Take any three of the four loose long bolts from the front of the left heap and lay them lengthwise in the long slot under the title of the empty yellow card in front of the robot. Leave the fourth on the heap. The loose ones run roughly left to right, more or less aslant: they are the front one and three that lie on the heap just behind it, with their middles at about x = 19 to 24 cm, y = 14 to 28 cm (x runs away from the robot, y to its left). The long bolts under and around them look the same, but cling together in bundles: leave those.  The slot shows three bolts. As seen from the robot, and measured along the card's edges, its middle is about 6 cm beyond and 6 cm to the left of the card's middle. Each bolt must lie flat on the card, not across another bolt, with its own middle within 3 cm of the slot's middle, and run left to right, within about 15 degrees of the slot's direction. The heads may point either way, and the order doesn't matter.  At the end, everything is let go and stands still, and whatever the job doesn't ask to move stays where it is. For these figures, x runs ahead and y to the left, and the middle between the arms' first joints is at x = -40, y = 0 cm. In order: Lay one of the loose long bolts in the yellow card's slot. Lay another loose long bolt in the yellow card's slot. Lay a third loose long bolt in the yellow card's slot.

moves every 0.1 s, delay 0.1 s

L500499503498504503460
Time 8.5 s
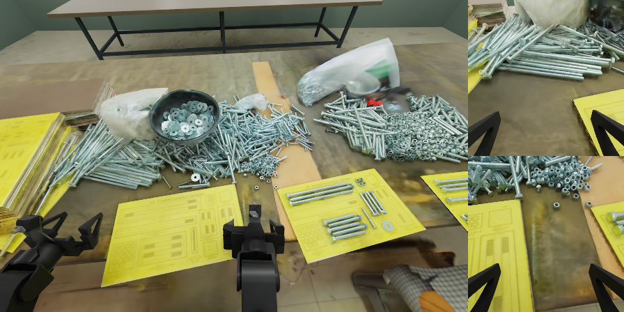C553 R510627290502564577600498499099e520621180 L392622293500536593600502499099e381621173

L501499505496508506460
L496495510495511510464
L496494513494514511485
L497494514494514511500
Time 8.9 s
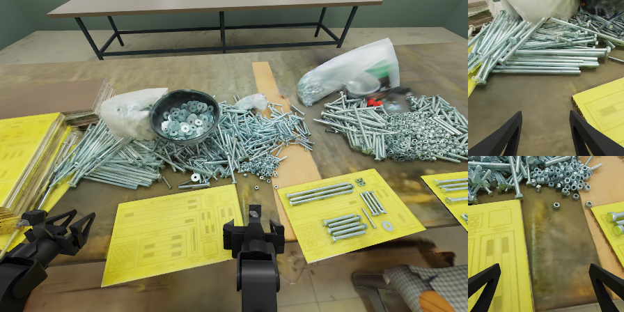C553 R510627290502564577600498499099e520621180 L392622295508543590599510486050e374619177

L496496513494514512500
L498497512494514511500
L496498512493514512500
L496498513493514512500
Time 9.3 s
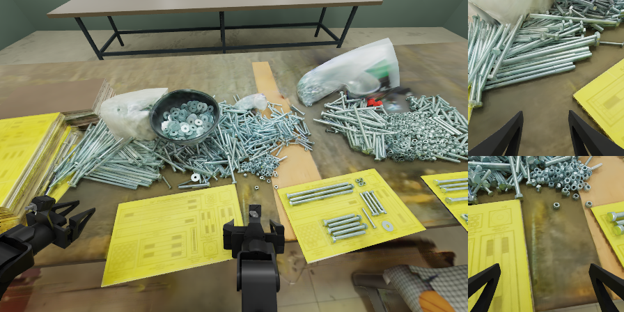C553 R510627290502564577600498499099e520621180 L392621299519553582591523464049e361614187

L496497514494514512500
L496498513493513511500
L496499512493513511500
L495499513493514512500
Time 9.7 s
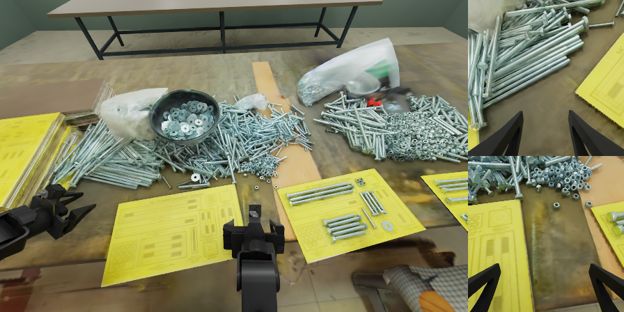C553 R510627290502564577600498499099e520621180 L393620303526564572576532444049e351607199

L494499513493513512500
L494499514493513512463
L496501512492513511463
L494501513492513511476
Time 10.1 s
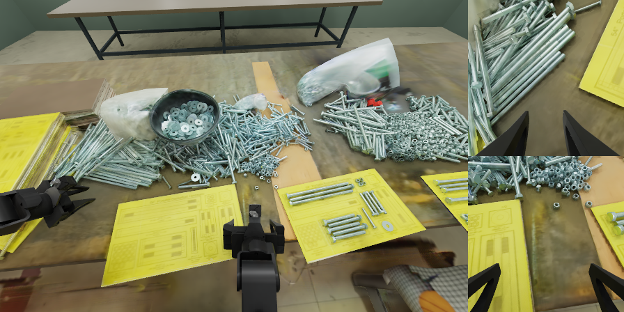C553 R510627290502564577600498499099e520621180 L393619307528576559556537426026e346598211

L494501513492513512500
L493502514492512512500
L495502514493512511500
L494503513492512511500
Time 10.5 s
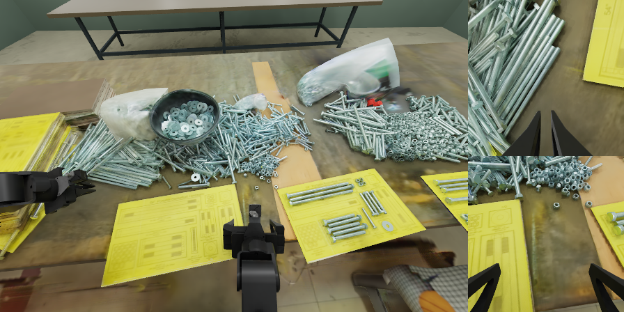C553 R510627290502564577600498499099e520621180 L392619311527584547536536414011e344589223

L495503513492512512500
L497503514492512511500
L501504514492513511500
L505505512492513510500
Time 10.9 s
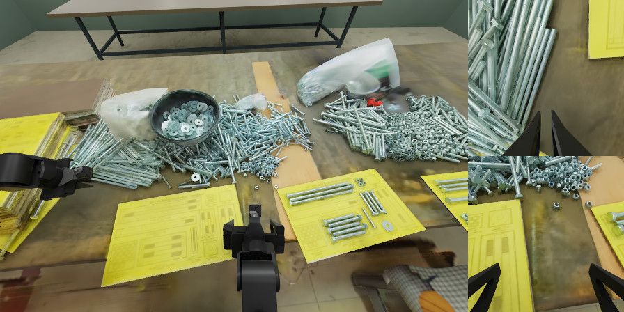C553 R510627290502564577600498499099e520621180 L388620315517594531510530405011e346577236

L506504511492513510500
L504504510492513511500e517463533
L505504510492514510500e519458533
L499508512495510510500
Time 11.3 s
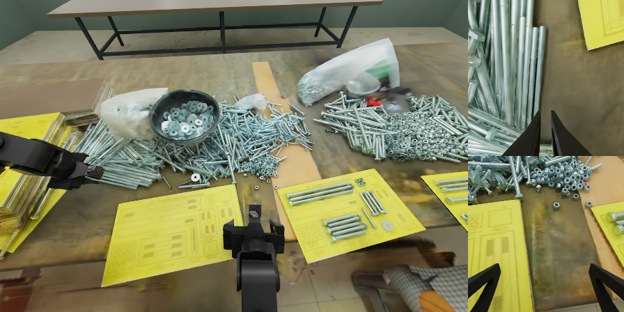C553 R510627290502564577600498499099e520621180 L390621318511597519490520403011e351567247

L505513511497504504500
L505515507498502503500
L504513503e510487509
L503508504e506488507
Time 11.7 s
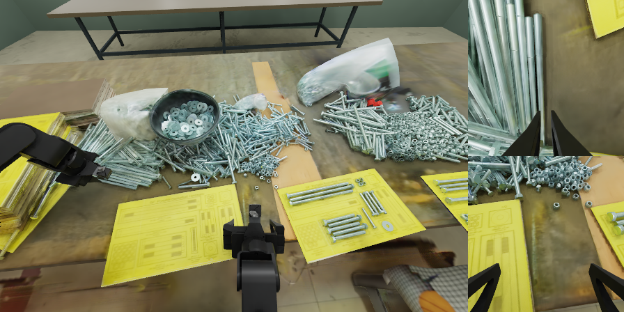C553 R510627290502564577600498499099e520621180 L390626322504599513479514403011e358558255

L498507503
L498508502
L500507502
L503507502
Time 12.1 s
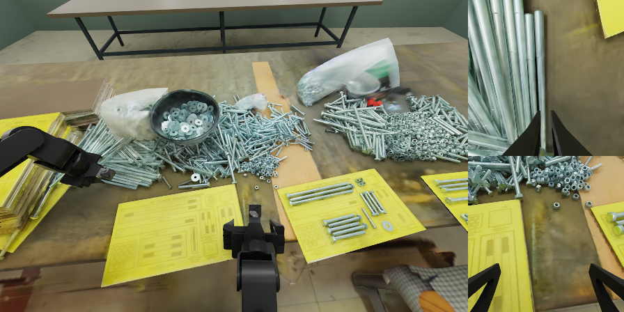C553 R510627290502564577600498499099e520621180 L389629323503599513479514403011e359556256

L505508502
L507506502e507494505
L506504501e505494504
L502499502
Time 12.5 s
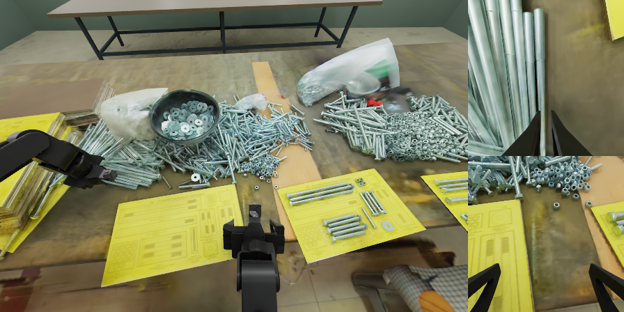C553 R510627290502564577600498499099e520621180 L389632323503599513479513403011e360555257

L503498503
L504498503
L504498502
L504498502
L504499501
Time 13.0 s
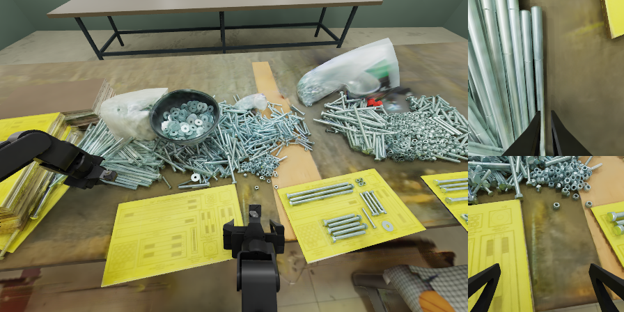C553 R510627290502564577600498499099e520621180 L389632323502599513479513403011e360554257

L504499501
L502499501
hold
hold
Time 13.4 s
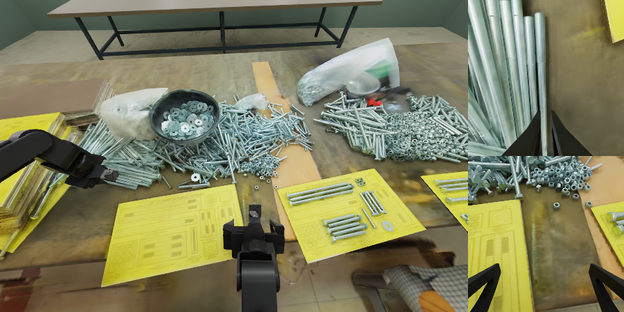C553 R510627290502564577600498499099e520621180 L390631323503599513478514403011e361554258

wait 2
L500504499
L501506499
L501508498
L502511498
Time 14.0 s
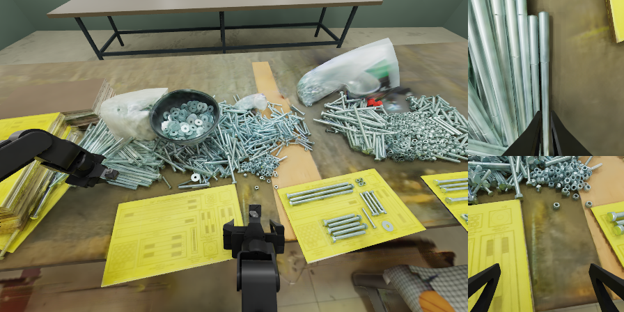C553 R510627290502564577600498499099e520621180 L390631324503599514479514403011e361554258

L500509497
L499507496
L499505496
L499505496
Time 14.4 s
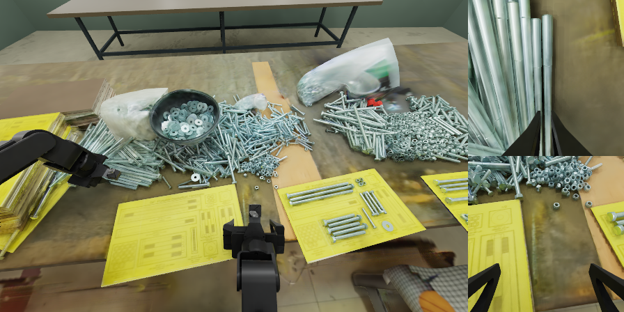C553 R510627290502564577600498499099e520621180 L391632325503599515479515403011e362554258

L499505496
L499505496
L499505497
L499504497
L499502499
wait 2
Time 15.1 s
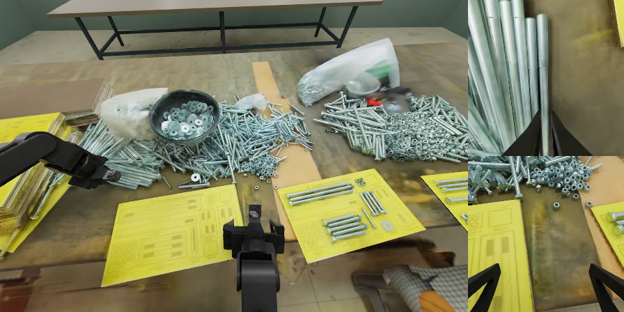C553 R510627290502564577600498499099e520621180 L391633324503599514479514403011e362555258

hold
L499503500
L499505500
L500507500
L501508500
L503508500
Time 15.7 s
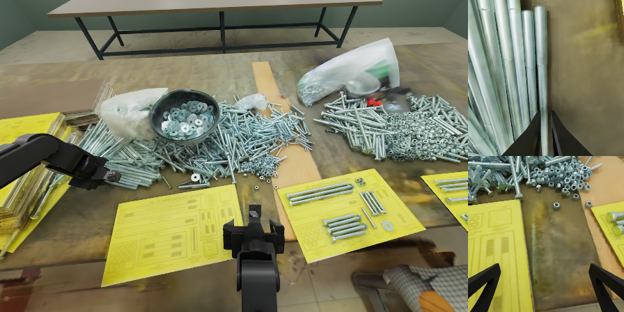C553 R510627290502564577600498499099e520621180 L390635324502599514479514403011e362555258

L503507499
L502505499
L501504498
L501502499
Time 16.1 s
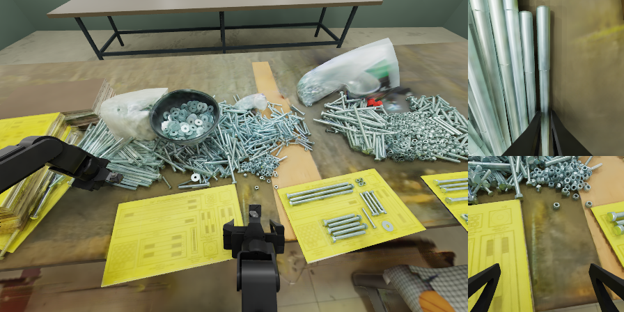C553 R510627290502564577600498499099e520621180 L390636324502599514479514403011e363556259

hold
hold
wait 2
L501501500500501500489
L500500500500501500489
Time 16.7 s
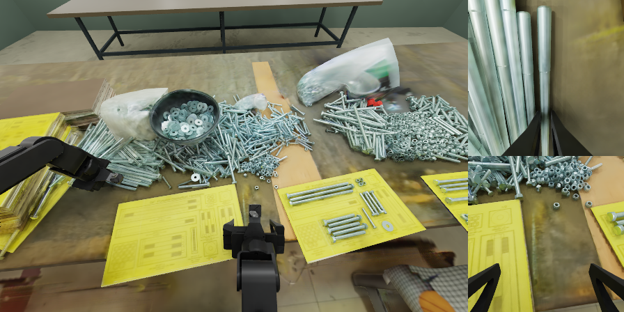C553 R510627290502564577600498499099e520621180 L390637324502599514479514403011e363556259

L500500500500500500492
L500500500500500500492
L500500500500501500492
L503500499
L505500499500500500492
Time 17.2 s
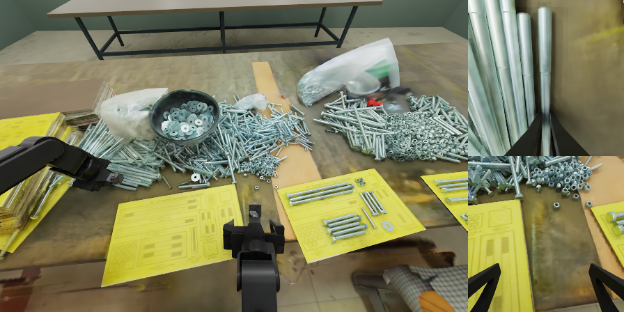C553 R510627290502564577600498499099e520621180 L391637324503599514478514404008e363556259

L508499498
L510500498500500498492
L508501497
L507501498
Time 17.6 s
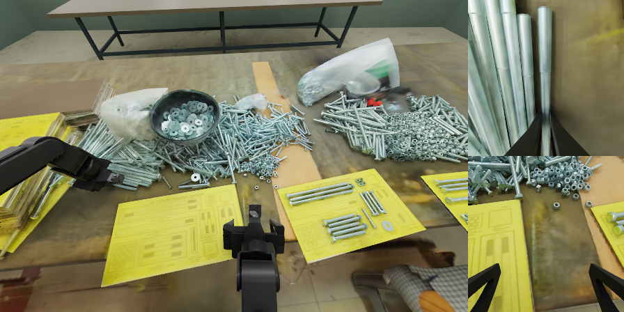C553 R510627290502564577600498499099e520621180 L391637324502599514479514403008e364556259

L507501498
L505501498
L506501498
L505501498
L505501498
L504501498
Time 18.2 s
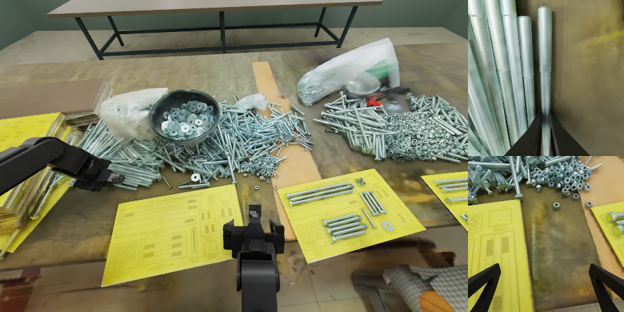C553 R510627290502564577600498499099e520621180 L391637324502599514479514403008e363556258

L504501498
L503501498
L503501498
hold
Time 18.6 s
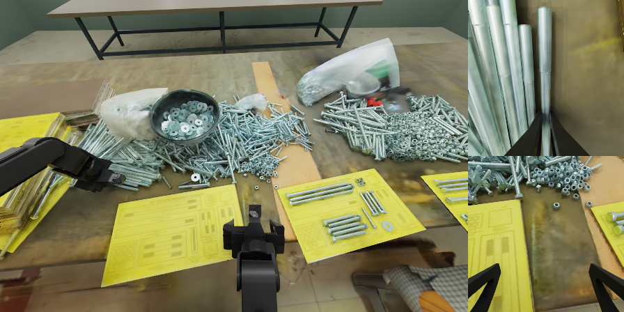C553 R510627290502564577600498499099e520621180 L393637324503599514478515404008e363557258

L497501500
L497501500
L497500500
L498500500
L498500500
hold
L498500495500504500492
L497500490500507500492
L495500489500507501492
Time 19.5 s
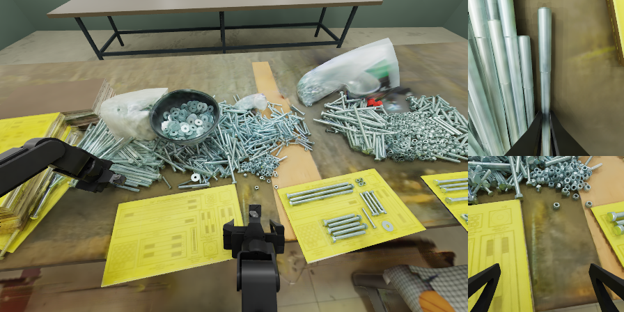C553 R510627290502564577600498499099e520621180 L395637322505599514475515404008e363557258

L488500494500503502492
L489500498
L492500499
L495500498
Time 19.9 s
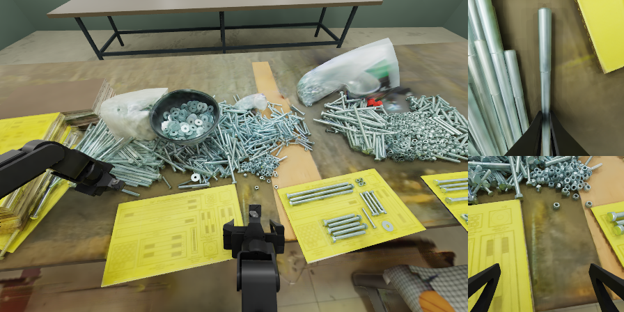C553 R510627290502564577600498499099e520621180 L395637320507599513471514405008e361557257

L497500498
L499500499
L501500498e499497500
L501500499e499496501
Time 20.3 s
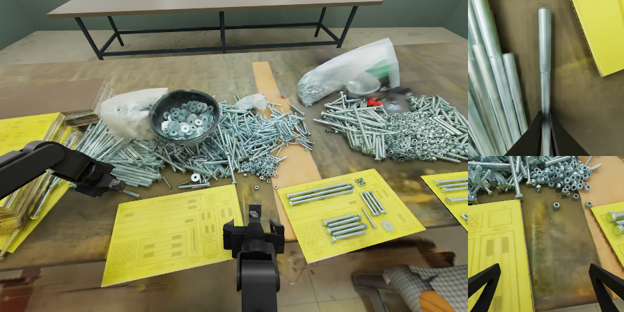C553 R510627290502564577600498499099e520621180 L396637320506599513471514405008e361557257

L496500500
L494500500
L493500500
L495500500
L495500501
L494499501
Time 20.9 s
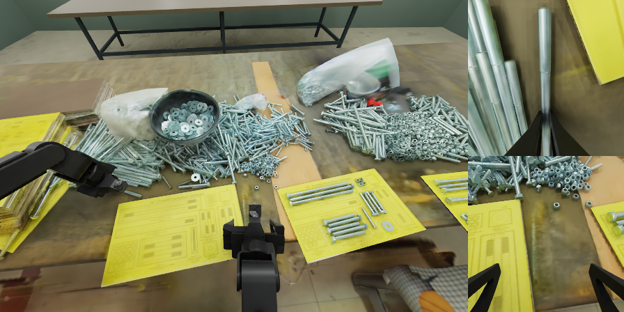C553 R510627290502564577600498499099e520621180 L398637319506599513471514405008e362557257

L494499501
L494500501
L494500501
L494499501
L494499501
L494499501
L495500501
L498493500500500500492
L501487498
L511481494501499499492
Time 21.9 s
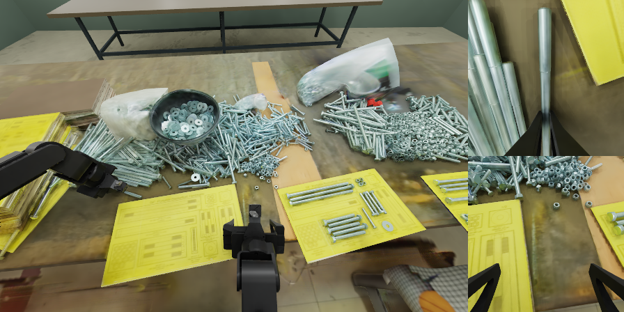C553 R510627290502564577600498499099e520621180 L398637318506599511471513405008e361557257

L518476493502497498492
L523475490503496498492
L523475489503495500492
L520477491503496500492e493500496
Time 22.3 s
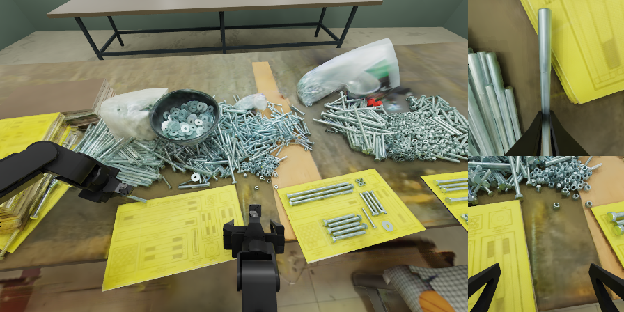C553 R510627290502564577600498499099e520621180 L406632312505599510474511404008e360561255

L520479494503494500492e497496500
L521480493503493503492
L521481496503494502492
L529486498502492500492
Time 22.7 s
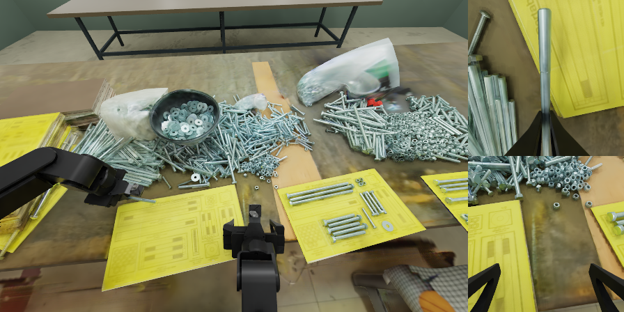C553 R510627290502564577600498499099e520621180 L416626307503599511485511402008e360564254

L536491500501488500492
L537492499501492499492e519493512
L538492500501492498492e520489513
L530490507502488502492
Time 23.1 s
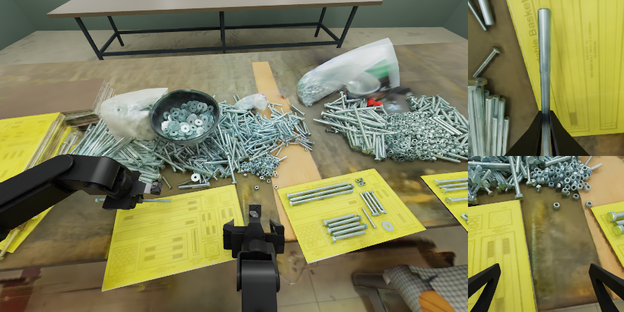C553 R510627290502564577600498499099e520621180 L428627304501600509502509400008e366566256

L532484511503490500492
L532490509503493499492e523488513
L522496509502492499492e518485511
L509497511503495502492
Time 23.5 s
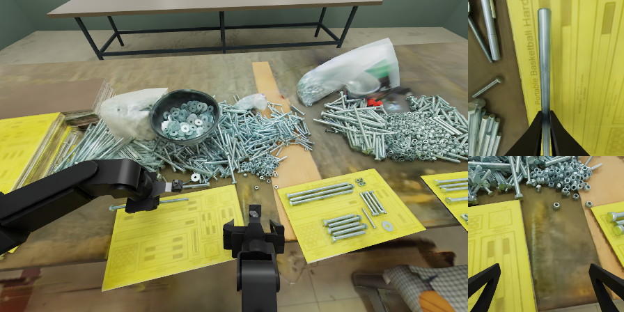C553 R510627290502564577600498499099e520621180 L439627303501600508514508401008e373565259

L506499511503497501492
L503500510503499500492
L500502509e506486506
L498502509e505484507
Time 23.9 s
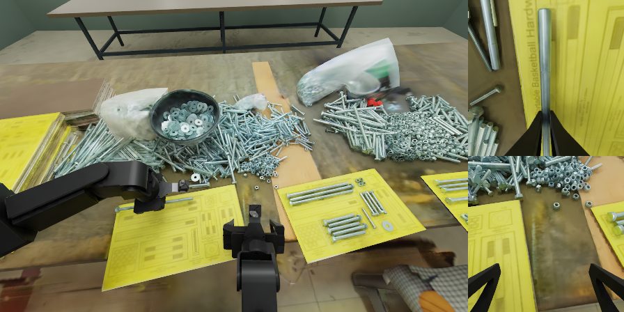C553 R510627290502564577600498499099e520621180 L443631304501600509518508402008e377564261

L495498511503500503492
L497489516504498501492
L499490514504498501492
L500493513504499501492
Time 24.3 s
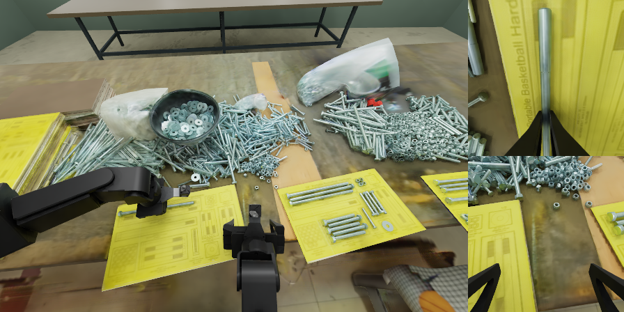C553 R510627290502564577600498499099e520621180 L442635303500600508518507402008e378563261

L500496512503500501492e506487506
L499496511e505487506
L498496510503499501492
L499494510503498501492
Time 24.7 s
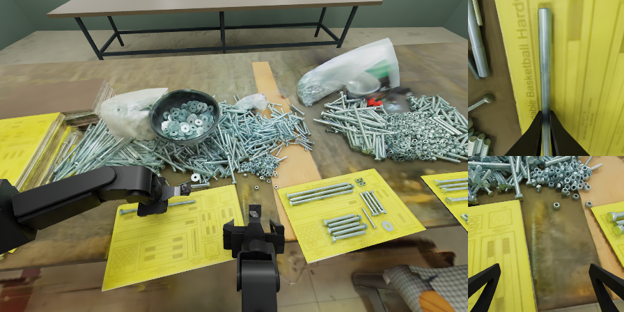C553 R510627290502564577600498499099e520621180 L442635304500600509517509402008e379561262

L498494509
L498494508
L499494508
L499495507
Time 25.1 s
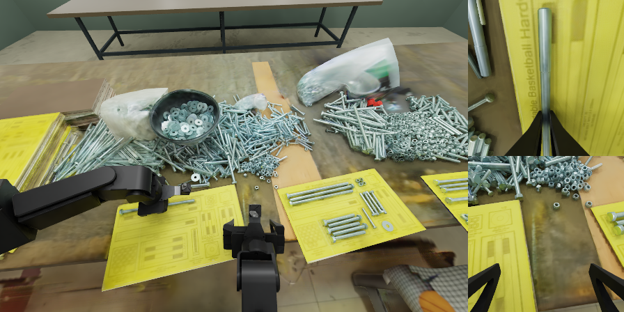C553 R510627290502564577600498499099e520621180 L442635304499600509518509402008e379561262

L499496506
L499496505
L499496503
L500496502
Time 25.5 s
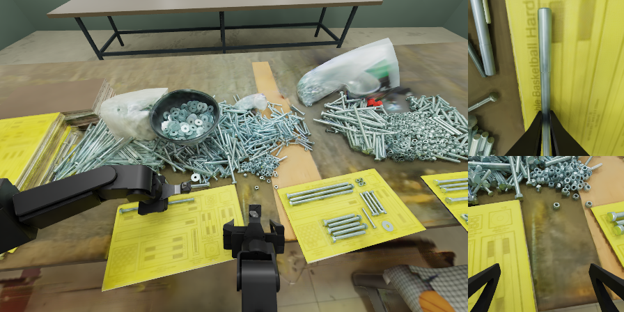C553 R510627290502564577600498499099e520621180 L442635305499599510519510402008e379560263

L501496502
L501497501
hold
hold
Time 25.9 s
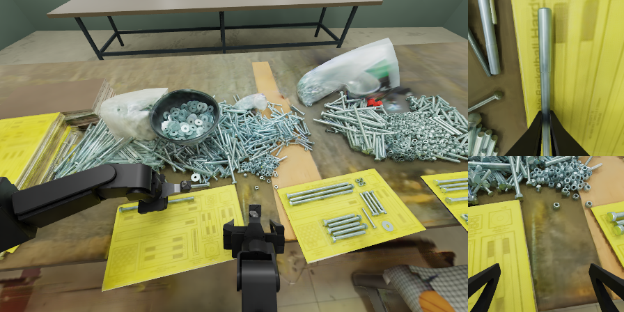C553 R510627290502564577600498499099e520621180 L442634306499599511519511402008e379560263

hold
L500500498
L500501495499499500492
L500502494
L501504493499499499492
L501505494
L500505494e499498500
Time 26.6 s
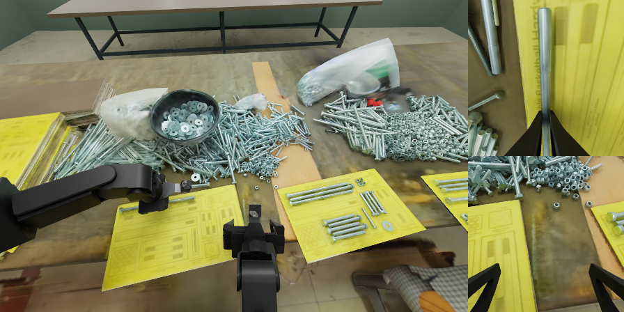C553 R510627290502564577600498499099e520621180 L442633306498599512520512403008e379560263

L499504495e499497501
L498504495
hold
hold
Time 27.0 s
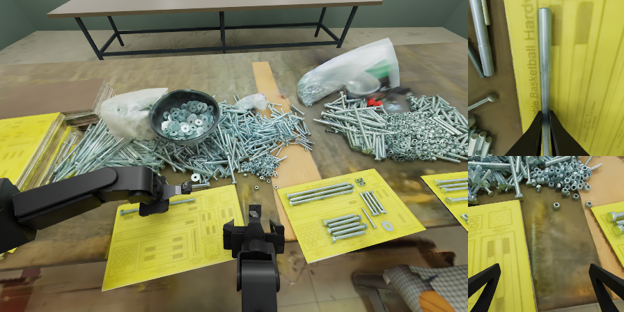C553 R510627290502564577600498499099e520621180 L443635305498599511520511403008e380560263

hold
hold
L497500500
L497500501
